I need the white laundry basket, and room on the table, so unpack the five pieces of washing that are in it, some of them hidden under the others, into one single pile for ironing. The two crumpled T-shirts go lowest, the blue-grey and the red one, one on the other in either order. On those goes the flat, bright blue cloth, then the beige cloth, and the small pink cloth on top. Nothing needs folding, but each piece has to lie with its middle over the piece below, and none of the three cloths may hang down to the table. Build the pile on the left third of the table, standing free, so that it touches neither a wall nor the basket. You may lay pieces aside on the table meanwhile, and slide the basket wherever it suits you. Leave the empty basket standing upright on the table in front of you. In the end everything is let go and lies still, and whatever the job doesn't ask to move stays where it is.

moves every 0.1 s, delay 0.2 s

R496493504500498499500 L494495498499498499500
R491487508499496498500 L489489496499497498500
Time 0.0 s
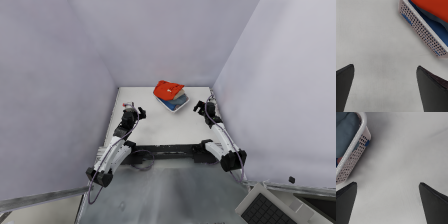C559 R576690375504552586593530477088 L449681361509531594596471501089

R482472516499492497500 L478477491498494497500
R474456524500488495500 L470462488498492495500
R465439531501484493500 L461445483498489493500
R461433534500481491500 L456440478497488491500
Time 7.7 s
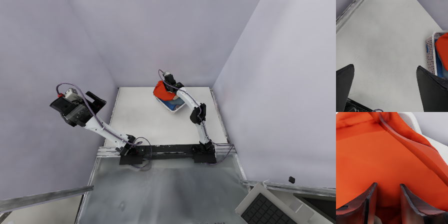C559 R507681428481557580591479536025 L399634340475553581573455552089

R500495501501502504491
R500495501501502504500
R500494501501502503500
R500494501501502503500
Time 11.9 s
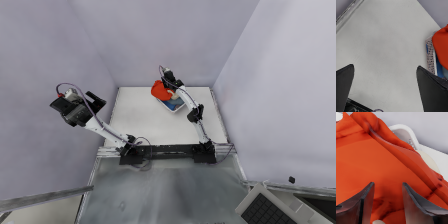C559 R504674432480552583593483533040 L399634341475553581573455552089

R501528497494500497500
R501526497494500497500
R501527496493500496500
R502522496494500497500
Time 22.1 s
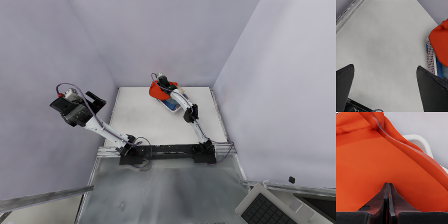C559 R493686437476548584586470541000 L399634341475553581573455552089

R489478492507499496514
R485470486509498495507
R483475475506498492515
R483479468503498490506
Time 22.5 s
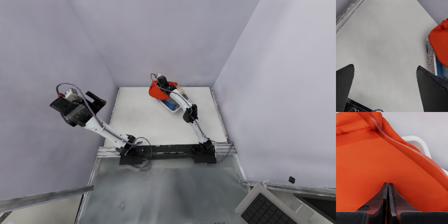C559 R492686437478547585585467540006 L399634341475553581573455552089

R486485463501498489520
R489488461501499488513
R493493462501500488519
R496491462503500490511
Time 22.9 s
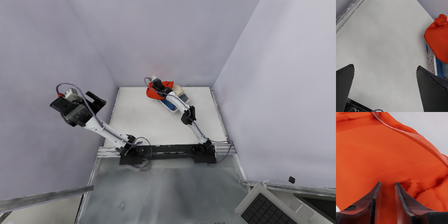C559 R485686428480548585580458543024 L399634341475553581573455552089

R500476468505500494512
R501466475506500499505
R503461488507501502500
R505461496507502504500
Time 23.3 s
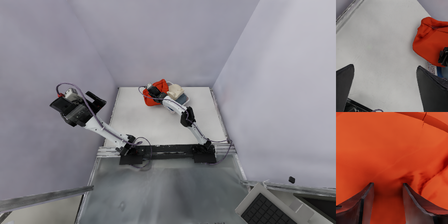C559 R481696418485553583572448546040 L399634341475553581573455552089

R505462499506501505500
R505463499506501505500
R505463499505501505500
R504463499505501505500
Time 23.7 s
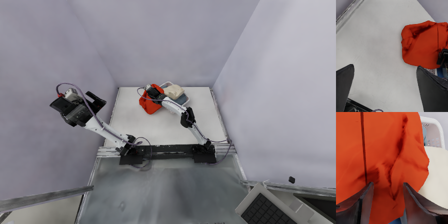C559 R481695415487552584571446545042 L399634341475553581573455552089

R504463499505501505500
R504467499505500505500
R502476499503500504500
R501489500
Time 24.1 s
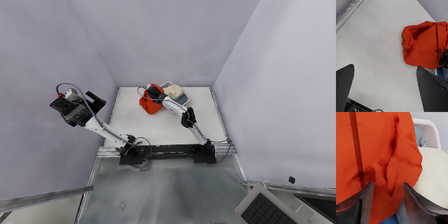C559 R481692415486551585572446544042 L399634341475553581573455552089

R499506501
R497515502
R497515502498500498500
R497515501
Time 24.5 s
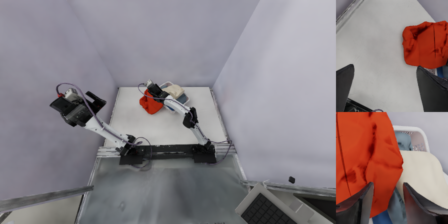C559 R482682414484546587575448541042 L399634341475553581573455552089

R497515501498500498500
R498514501498499498500
R498511501
R499505500
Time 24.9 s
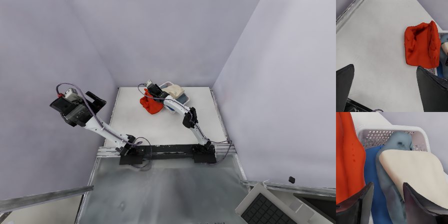C559 R482683414485547587574447541042 L399634341475553581573455552089

hold
hold
hold
hold
